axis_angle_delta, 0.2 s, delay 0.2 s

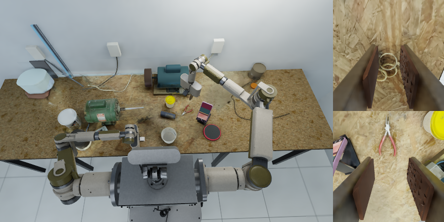R 578 -196 201, 1 0 -100, 74 67 0, 34. L 313 169 25, 1 0 -100, -100 -8 -1, 21. Camera -100 -39 1272, 47 0 -88, -3 -100 -2

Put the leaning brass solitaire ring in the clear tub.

right gripper: 3.5
left position: 4.2 -10.6 5.0; rotation: -0.04 -0.02 -1.00 13.3; gripper: 0.0
